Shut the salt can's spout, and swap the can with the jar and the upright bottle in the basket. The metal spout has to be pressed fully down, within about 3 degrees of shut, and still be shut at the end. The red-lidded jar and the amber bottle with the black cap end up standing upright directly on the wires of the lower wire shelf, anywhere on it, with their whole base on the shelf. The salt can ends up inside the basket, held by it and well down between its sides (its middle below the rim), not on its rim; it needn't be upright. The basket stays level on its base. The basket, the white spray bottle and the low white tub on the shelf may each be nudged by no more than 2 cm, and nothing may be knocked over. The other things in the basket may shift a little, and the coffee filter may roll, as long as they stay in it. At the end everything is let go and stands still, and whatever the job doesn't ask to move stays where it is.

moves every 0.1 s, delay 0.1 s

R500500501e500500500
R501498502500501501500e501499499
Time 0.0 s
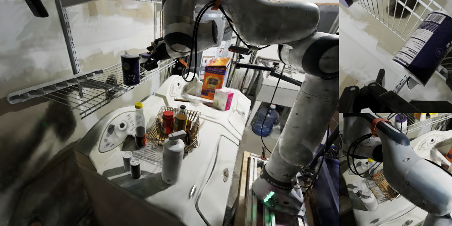C532 R473547439428539557474562426084e607521376

R502497505501501502500e503499498
R504494507501501503500e506498497
R506493508501501504500e508497495
R507491511501502505500e509497495
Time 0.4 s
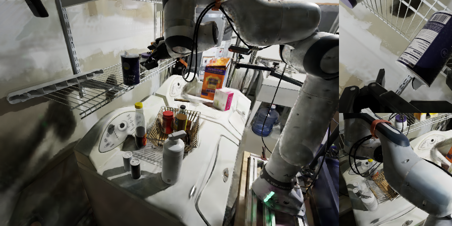C532 R474545441428537559471561426084e608520375

R507491511502502505500e510497494
R508492511501502505500e511497493
R509490511501501506500e513496492
R510489511501501507500e515496491
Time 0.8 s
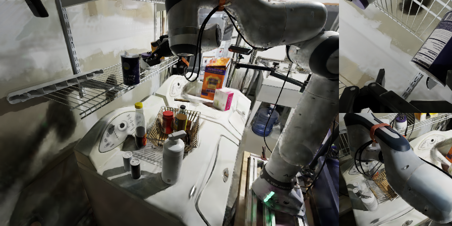C532 R477542446427531561465560428084e611519373

R511492510500500507500e516496491
R512495508499500506500e516497491
R512495508498499506500e517497491
R512497506497499505500e517497490
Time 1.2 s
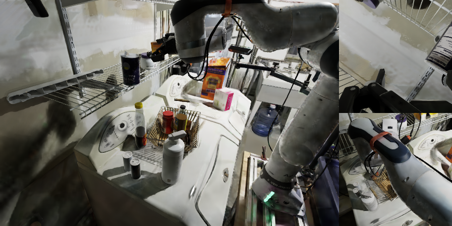C532 R482538450425524562458556428084e617518370

R513501503496498504500e518498489
R515503503495498504500e520498489
R516508502494498503500e521499489
R517515499493498501500e520499489
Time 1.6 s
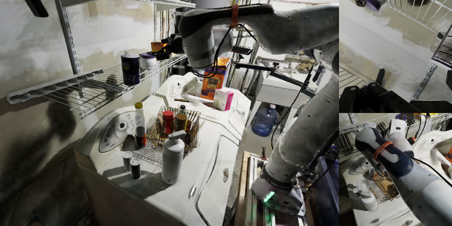C532 R487539452423523559456548424084e624517366

R517516497492499501500e520500488
R519518497491499501500e522501488
R520526497490499499500e522501488
R522530495489500498500e522502487
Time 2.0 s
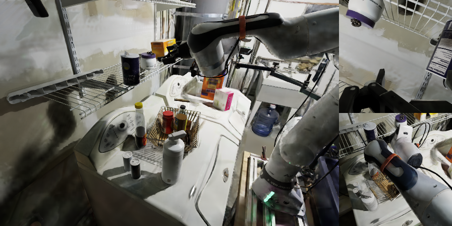C532 R494546452422529555457538418084e631517362

R523530494488501498500e521503486
R524533494488502497500e520503488
R525535494488502496500e520503491
R526536493488503496500e519504491
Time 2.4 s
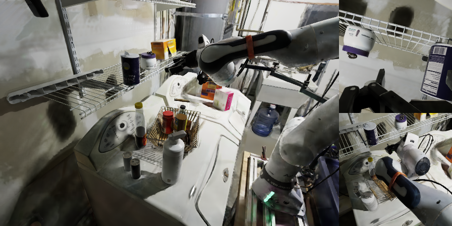C532 R503560450424541550456525414084e639518358

R526536492488504496500e519504491
R525536491489504496500e517504492
R525535491490505496500e516504492
R525533491490505497500e515505492
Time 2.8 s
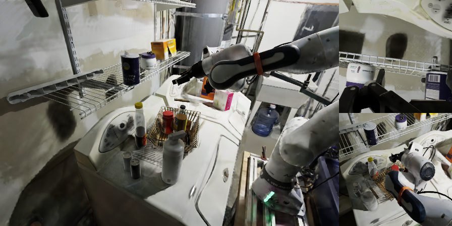C532 R514575447430554547452512413084e646519354

R523530491491505497500e514504493
R521528493492504497500e512504495
R518524493493504497500e511504496
R515521493494503497500e509503496
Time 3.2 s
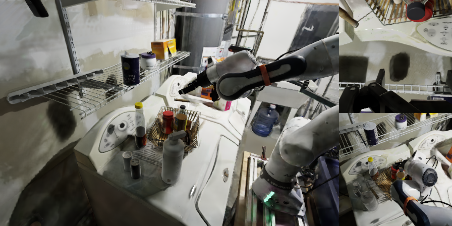C532 R522588444435562544446504416084e650521352

R512515494496503498500e508503496
R510511496497502499500e506502497
R506506497e504502498
R503502499e503501499
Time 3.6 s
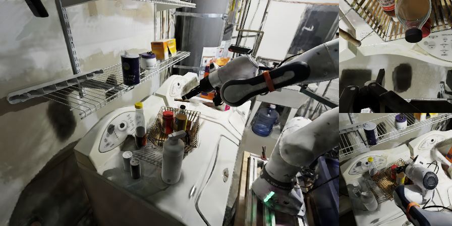C532 R527594442439566543443500418084e653522351

hold
hold
hold
hold
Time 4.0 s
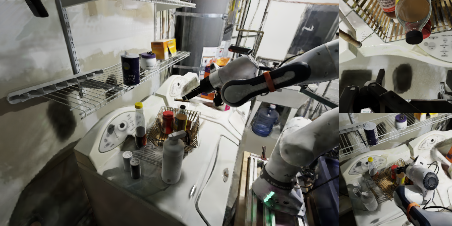C532 R527594442439566542443500418084e653522350

hold
hold
R498510500499500499468
R495520501499500499468
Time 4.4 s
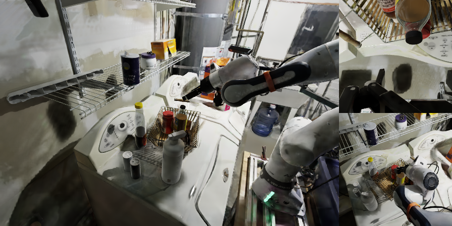C532 R527595442439567542444500417084e652522351

R493527503500500500470
R493524504501501501480
R495519503501500501489
R495514502
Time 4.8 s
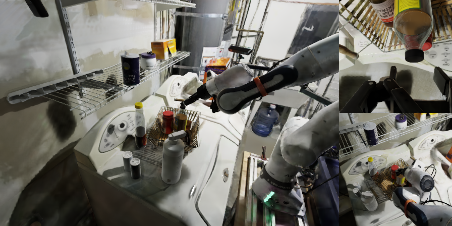C532 R525604442439567542443500418054e647519357

R496510502
R497509502
R498507501
R498508501
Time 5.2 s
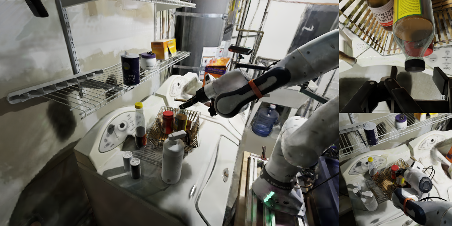C532 R524608443439567542444500417053e644518362

R498507501
R497507501
R497507502
R498505502500501500460
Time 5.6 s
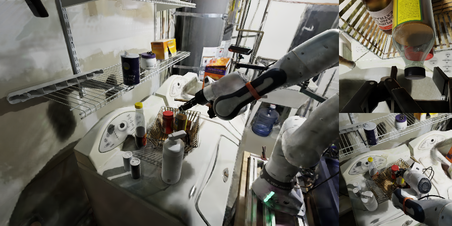C532 R524611443439567542444500417053e642517364

R498502501500500500460
R499499500500500500460
R499500500500500500460
R499500501500500500468
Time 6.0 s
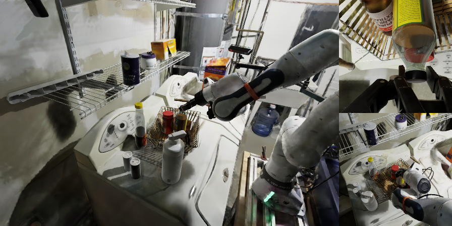C532 R523612443439567542443500418031e640517365

R499500500500500500470
R499500500500500500470
R499485501500500500470
R499469501
R499447501
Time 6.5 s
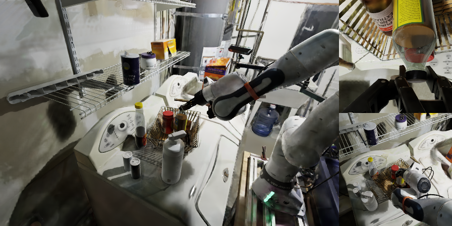C532 R523610443439568542443500418030e642518363

R500438500
R500440500
R499441501
R496441503
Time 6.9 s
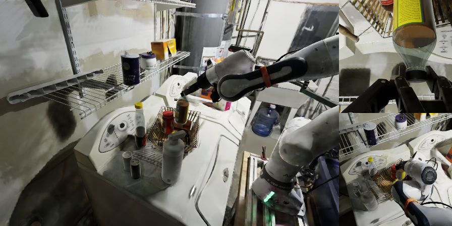C532 R524588443439567542444500417030e650521350

R493440504
R485443509
R479445513
R471451519
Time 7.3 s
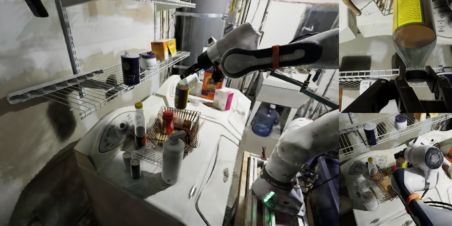C532 R520566445439567542444500417030e650522347

R467454521
R465455522
R465454521500499500490
R466453521
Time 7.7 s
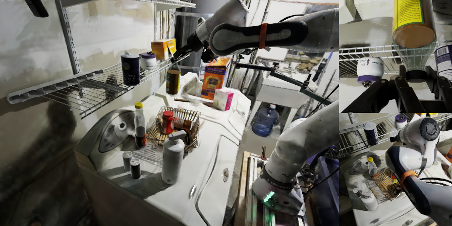C532 R507549453439567541444500417030e639519355

R465454521
R465455521
R465455521
R472461518
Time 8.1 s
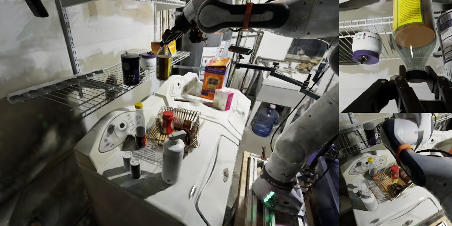C532 R493533461439568541445500417030e628517367

R478468513501499501490
R489482505
R497490502
R501496500
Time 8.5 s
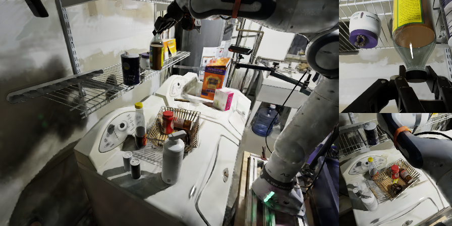C532 R486524466438568540445500416030e620518375

R500495500
R500494499
R500493500
R500496500
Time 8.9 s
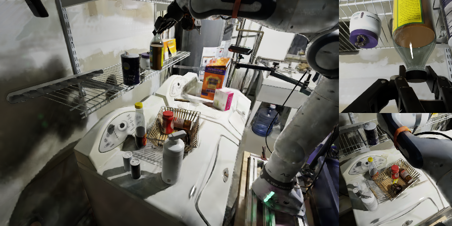C532 R486524466438567540445500416030e620518375

hold
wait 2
R490503506
R480507511
R472511516
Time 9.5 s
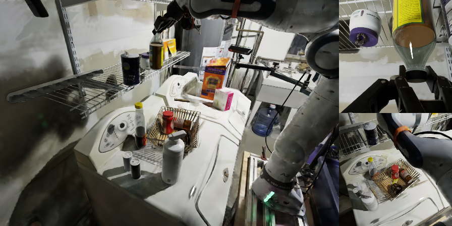C532 R484524467438567541445500416030e619518377

R471510516
R474508515
R473508514
R474509514
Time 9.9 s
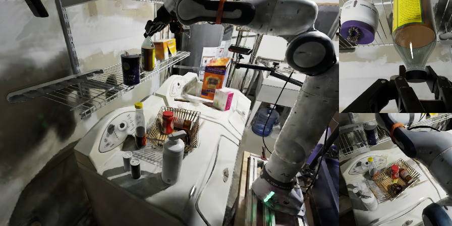C532 R473529474438567541445500416030e610521386

R476508513
R481505510
R485504507
R492502503
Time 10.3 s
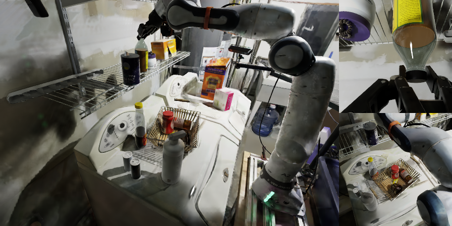C532 R464532479438567541445500416030e602526393

R494503503
R495505502
R493506503
R494505503
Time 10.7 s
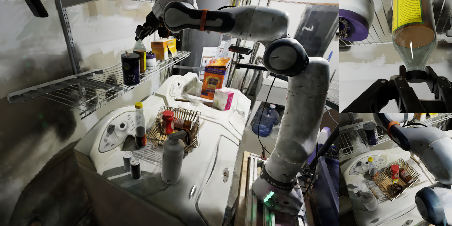C532 R462534481438567541445500416030e600527396

R495503503
R495504502
R495504501
R497502501
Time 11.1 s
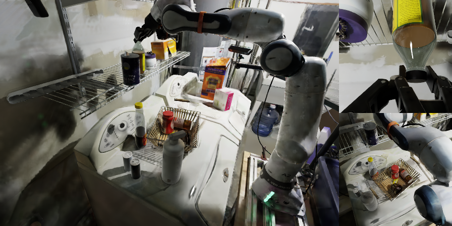C532 R460536482438567541445500416030e598529397

R499502500
R499502500500501500529
R499502499500501500529
R500502499500500500529
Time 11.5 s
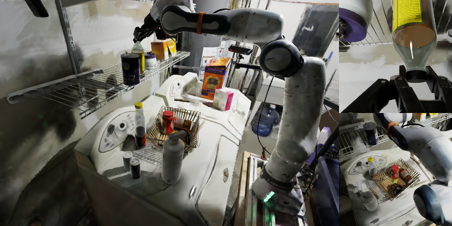C532 R459536482438566541445500417034e598529397

R501505499499500499522
R501505500499500499513
R500502499
hold
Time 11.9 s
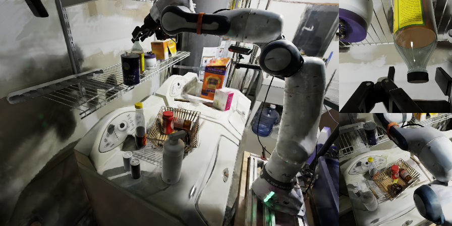C532 R459537482438567541445500417059e598529397

hold
hold
R511501493500500500526
R522500485500500500526
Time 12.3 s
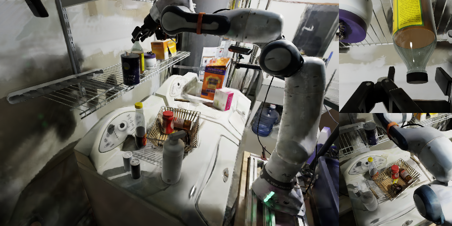C532 R460537482438567541445500417060e599528396

R532502480500500500524
R532504479500500500515
R528513482500499500506
R526517483
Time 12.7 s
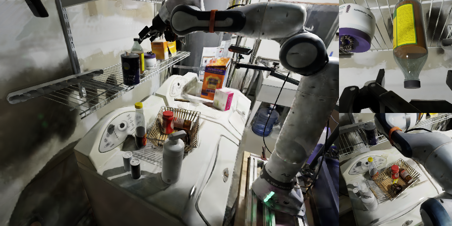C532 R471538474438567541445500417085e609522387

R523524485500500499500
R520527487
R516530488499500499500
R516530490
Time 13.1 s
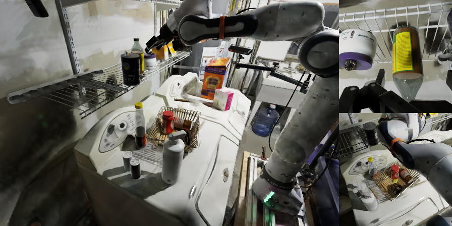C532 R480547468439569540445500417085e617518378

R516530490499499499500
R515531489500499499500
R515531489500500498500
R515530489
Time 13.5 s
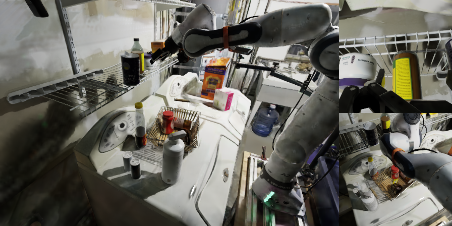C532 R486560464440570539445500416085e621517374

R515530489500500499500
R515530489499499499500
R515531489
R515530490
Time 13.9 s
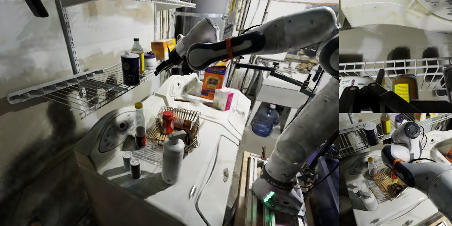C532 R492573460442572538445500416085e625517370

R515531489500500499500
R515530489
R515529490499500499500
R515530489499499499500
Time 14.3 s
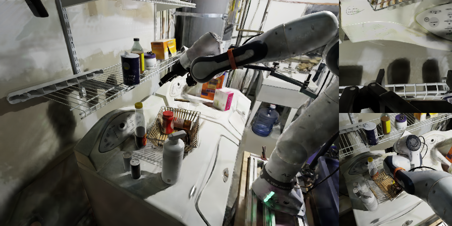C532 R498585456443574537445500416085e627517368

R515531489
R515529489500499499500
R515529490
R513525491500500499500
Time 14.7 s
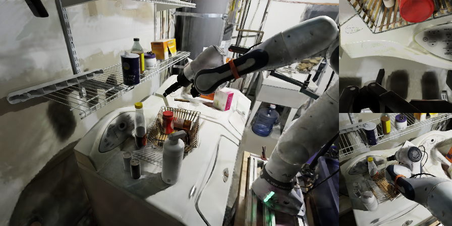C532 R504598452444575535446500416085e629517367

R510520493
R508515494
R506512495500500499500
R505510496
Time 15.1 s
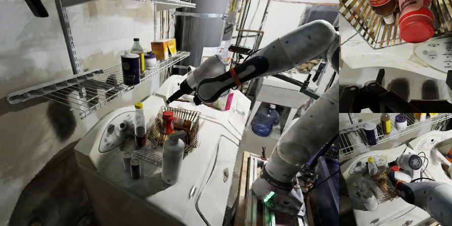C532 R508606449445576535446500416085e629517367

R504508496
R504507497
R503507497
R502506497
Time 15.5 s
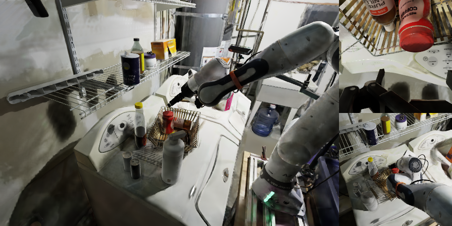C532 R510609448446576535446500416085e629517367

R503506497
R502506498
R501503499
hold
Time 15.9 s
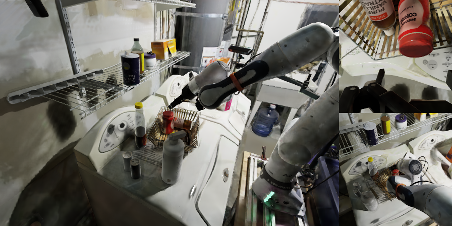C532 R511612447446576535445500416085e629517367

hold
hold
R492509501
R486519502
R482526504
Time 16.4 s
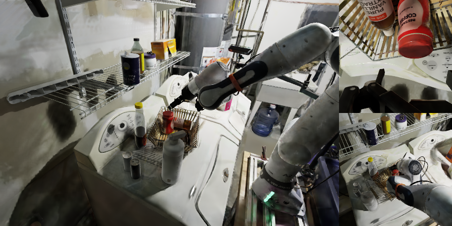C532 R510614447446576535446500416085e627517368

R486523505
R490518503
R492514502
R494509501
